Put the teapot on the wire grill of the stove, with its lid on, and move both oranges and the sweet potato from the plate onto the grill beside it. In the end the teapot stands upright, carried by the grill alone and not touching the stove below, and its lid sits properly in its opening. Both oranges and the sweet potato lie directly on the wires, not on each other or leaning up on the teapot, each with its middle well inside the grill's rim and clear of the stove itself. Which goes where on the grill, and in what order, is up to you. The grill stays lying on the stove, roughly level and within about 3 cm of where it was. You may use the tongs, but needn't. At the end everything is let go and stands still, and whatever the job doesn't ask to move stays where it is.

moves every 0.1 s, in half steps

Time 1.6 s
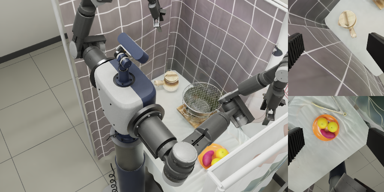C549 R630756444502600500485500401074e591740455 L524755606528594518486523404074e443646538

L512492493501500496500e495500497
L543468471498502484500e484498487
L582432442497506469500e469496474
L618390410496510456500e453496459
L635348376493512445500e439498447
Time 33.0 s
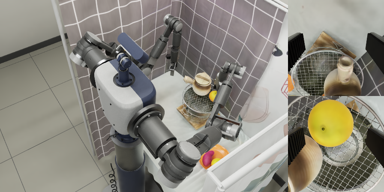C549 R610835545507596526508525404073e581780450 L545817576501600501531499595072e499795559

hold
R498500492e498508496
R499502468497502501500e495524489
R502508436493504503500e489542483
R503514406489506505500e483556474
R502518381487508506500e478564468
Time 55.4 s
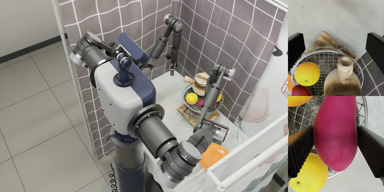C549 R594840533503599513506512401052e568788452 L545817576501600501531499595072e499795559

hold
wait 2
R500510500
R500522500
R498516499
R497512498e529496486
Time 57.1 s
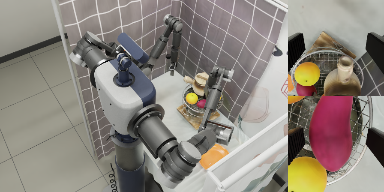C549 R594845534503599513507512401073e574788449 L545817576501600501531499595072e499795559

R501492498
R499484497
R499478497
R499476497e525484495
R500472500e531480494
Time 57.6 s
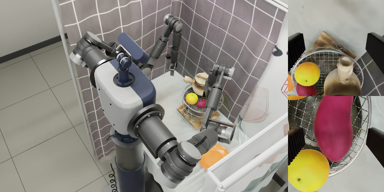C549 R592841534502599513506513401073e575787449 L545817576501600501531499595072e499795559

R509470494
R503474495
R501488498
hold
Re509496497
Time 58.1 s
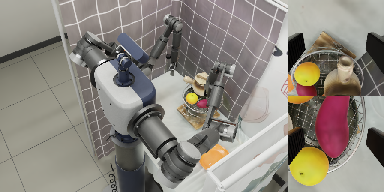C549 R593836533503599513507512401073e578784449 L545817576501600501531499595072e499795559

Re509496497
R504498498
hold
hold
hold
R501494496500498500500e501504498
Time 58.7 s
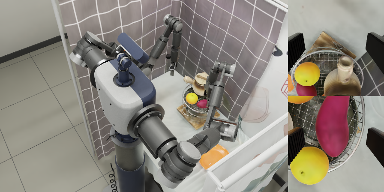C549 R593836532503599513507512401073e579784448 L545817576501600501531499595072e499795559

R509478479501496498500e497514493
R517462456503494499500e493526488
R527454431e489538483
R533454411500500500500e486542481
R532460399e484542480
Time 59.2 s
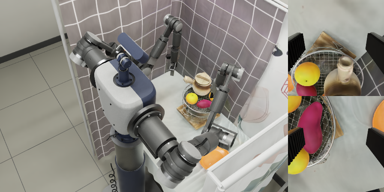C549 R599825518505599513511512401073e577789446 L545817576501600501531499595072e499795559

R526470397502506501500e486540478
R518482411501510503500e488534482
R509494443501508503500e492520490
R503498478e496508495
R501502496
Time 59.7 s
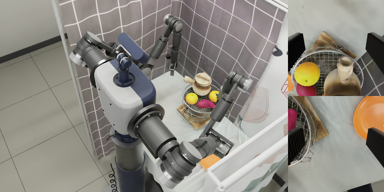C549 R604820500504599513506513401073e575796442 L545817576501600501531499595072e499795559

hold
hold
hold
hold
hold
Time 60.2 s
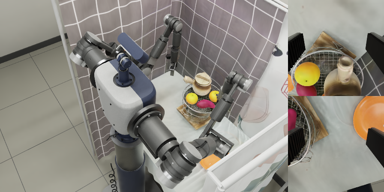C549 R604821500504599513506513401073e575796442 L545817576501600501531499595072e499795559

hold
hold
hold
hold
hold
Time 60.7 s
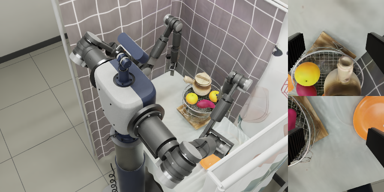C549 R604821500504599513506513401073e575796442 L545817576501600501531499595072e499795559

hold
hold
hold
hold
hold
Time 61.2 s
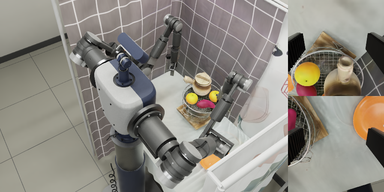C549 R604821500504599513506513401073e575796442 L545817576501600501531499595072e499795559

done
